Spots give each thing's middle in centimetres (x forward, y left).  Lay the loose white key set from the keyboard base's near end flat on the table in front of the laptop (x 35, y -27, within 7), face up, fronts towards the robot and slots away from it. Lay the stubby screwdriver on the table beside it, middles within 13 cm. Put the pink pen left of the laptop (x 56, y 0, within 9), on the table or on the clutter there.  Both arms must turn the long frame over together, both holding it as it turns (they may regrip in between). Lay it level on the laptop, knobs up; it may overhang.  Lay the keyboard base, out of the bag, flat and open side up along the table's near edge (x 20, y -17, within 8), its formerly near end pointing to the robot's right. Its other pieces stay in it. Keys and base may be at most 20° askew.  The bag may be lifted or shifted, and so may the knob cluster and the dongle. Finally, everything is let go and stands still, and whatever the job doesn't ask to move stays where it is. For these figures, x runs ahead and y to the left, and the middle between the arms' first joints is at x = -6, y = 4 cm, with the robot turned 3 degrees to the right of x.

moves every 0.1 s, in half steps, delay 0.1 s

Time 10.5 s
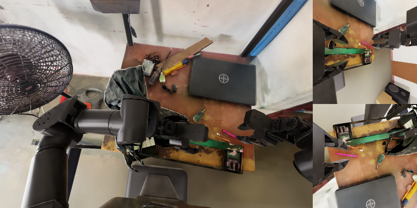C572 R591659269480598508541501591034e635586192 L545655260569571487480501402062e424619265

R503498495502508500500 L514516497
L506506497
hold
hold
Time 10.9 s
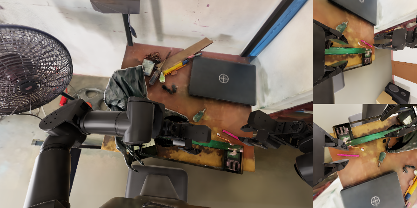C572 R591658268480597510545500589034e635589189 L546657260569571486480500402062e427621265

hold
L510512500
L519524502500498500500
L527540501498496500500
L535546503498496500500
L532546498
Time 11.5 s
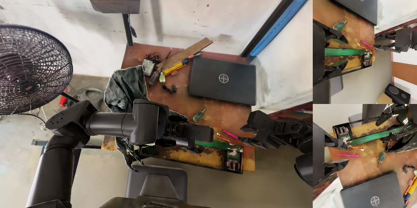C572 R591658268480597510545500590034e635589189 L552664261570571488483500402062e430623265

L526542497500498500500
L518534497
L513526495
L508514498500500500460
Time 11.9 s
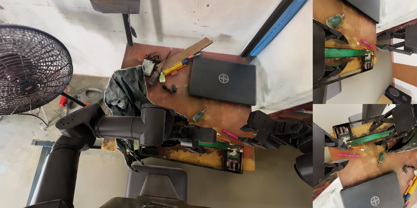C572 R591658268480597510545500590034e635589189 L556671261570571489484501401062e433626264

L504508497498500500460
L502502498498500500460
L500502500500500500464
L500500498500500500464
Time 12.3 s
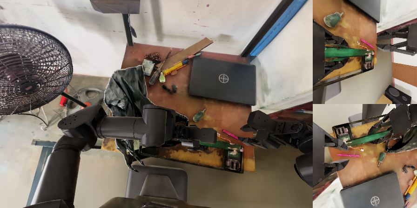C572 R591658268480597510545500590034e635589189 L557671260570571488484500401037e434627263

L500500498500500500464
L499494496
L499488494
L502488487500498500490
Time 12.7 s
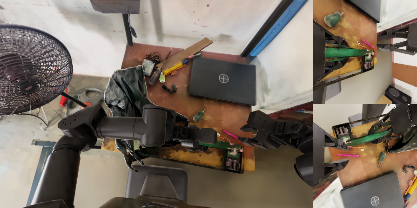C572 R591658268480597510545500590034e635589189 L556671260569571488484500401037e434627263

L503488483500496498490
L503490473500496498490
L502492469502494498490
L504488460500494498490
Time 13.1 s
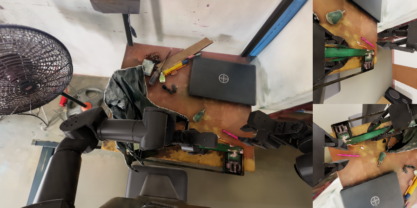C572 R591658268480597510545500590034e635589189 L556670255570571492488501401037e436630261

L503486455500492498490
L501458465500494498490
L498432470e524498506
L498402498503502495490e522468528
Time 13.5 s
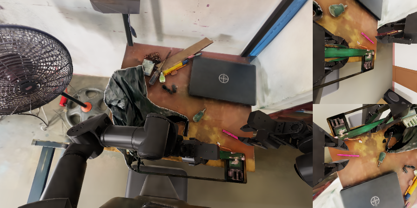C572 R591658268480597510545500590034e635589189 L555664247569572493492498400037e439633259

L491392514506506497490
L487386527505508495490
L481388530505510495490
L474394536506512497490e474400556
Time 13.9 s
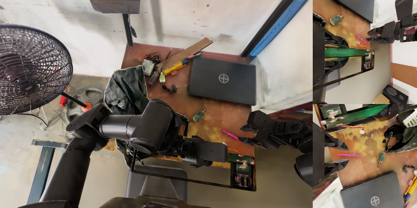C572 R591658268480597510545500590034e635589189 L551644249569571489484500401037e441623266

L472396536506514497490e459386553
R500514500 L466404543510514498490
R502526500 L465408538509516496490
R501540496 L463414538507518496490
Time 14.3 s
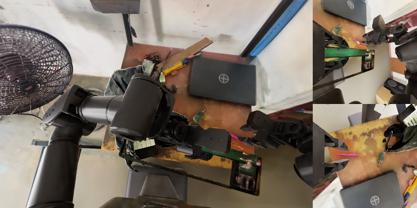C572 R591660269480597511545499590034e635589190 L544625254568571482472502404037e434605273

R504546497 L460420536507518496490e432402507
R503550495 L460424536507518496490e426402498
R503550495 L456430537510518500490
R503544495 L454432538508518498490
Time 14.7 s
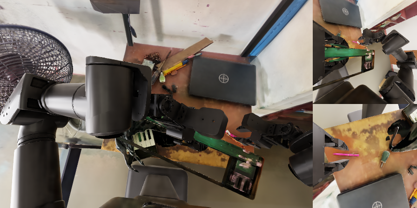C572 R591669269480597511545499589034e635589190 L535610260565571474458505409037e422590273

R503538495 L453430540507520496490
R501530496 L453438540506520497490
R501526496 L454442538506518497490
R501516496498500500466 L465458529506514499490
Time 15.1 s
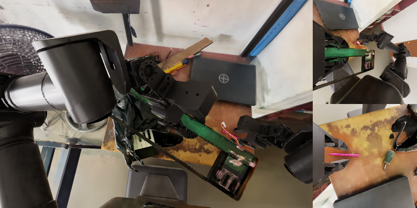C572 R592675269480597511545499589034e635588192 L525598267562571466444509417037e414582270

R501512496498500500466 L474470521504510499490
R500506498498500500476 L488484511
R502506498498500500491 L497492507
R501506496498500500491
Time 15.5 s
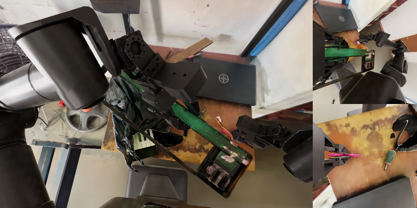C572 R592676269480597510545500589009e635587193 L522594270561571464441510420037e411579269

R501504496498500500491
R501504496
R501506496
R501504496
R501504496
R501504496
R501504496
R501504496
R501504496
R501504496
R501486496
R501466496
R484442522497484494491
